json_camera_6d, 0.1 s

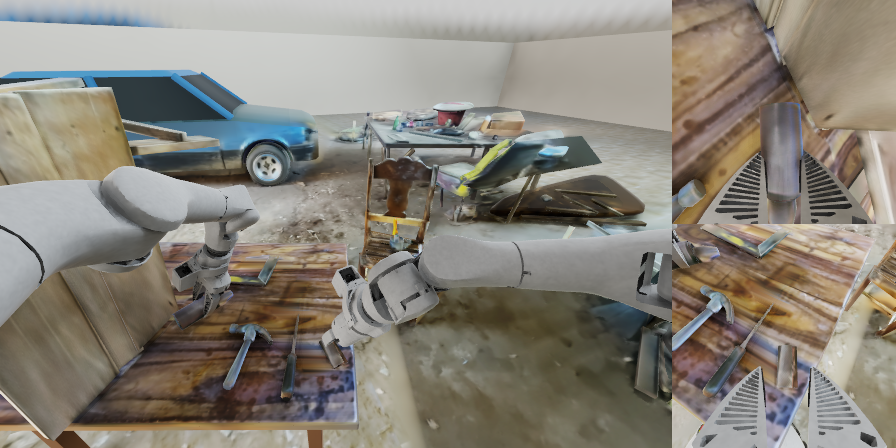R 7 266 651, -25 54 80, 87 -24 44, 61. L -393 243 796, -41 75 51, -70 -62 35, 45. Base. Camera 667, 0 -87 -50
{"right": {"position": [0.007, 0.266, 0.651], "rotation": [-0.431, -0.806, 0.405, 0.866, -0.243, 0.438], "gripper": 0.061}, "left": {"position": [-0.393, 0.243, 0.796], "rotation": [-0.582, 0.211, -0.785, -0.700, -0.622, 0.351], "gripper": 0.045}, "base": [0.000, 0.000, 0.000]}

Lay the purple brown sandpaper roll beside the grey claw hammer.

{"right": {"position": [0.007, 0.266, 0.652], "rotation": [-0.431, -0.806, 0.405, 0.866, -0.244, 0.437], "gripper": 0.062}, "left": {"position": [-0.386, 0.227, 0.793], "rotation": [-0.588, 0.216, -0.780, -0.694, -0.630, 0.349], "gripper": 0.000}, "base": [0.000, 0.000, 0.000]}
